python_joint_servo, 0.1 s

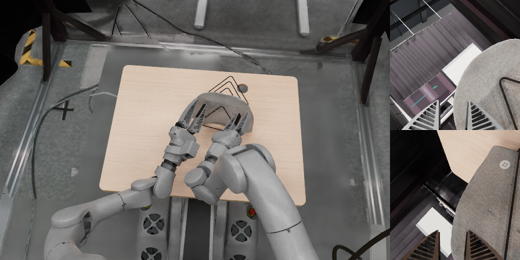R joints 27 25 -163 -105 -27 -39 78, 634 -135 193, 88 -41 -23, 17 73 -66, 34. L joints 51 40 79 -86 -4 -6 49, 669 26 195, 91 -36 21, -13 -72 -68, 35. Camera 10 12 1300, 45 2 -89, 7 -100 2
right.servo_j([0.464, 0.440, -2.842, -1.835, -0.470, -0.681, 1.367])
right.gripper.move(0.034)
left.servo_j([0.885, 0.699, 1.371, -1.509, -0.068, -0.109, 0.861])
left.gripper.move(0.035)

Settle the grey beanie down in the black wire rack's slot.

right.servo_j([0.549, 0.443, -2.803, -1.952, -0.449, -0.725, 1.368])
right.gripper.move(0.036)
left.servo_j([0.949, 0.787, 1.318, -1.642, -0.039, -0.068, 0.852])
left.gripper.move(0.036)
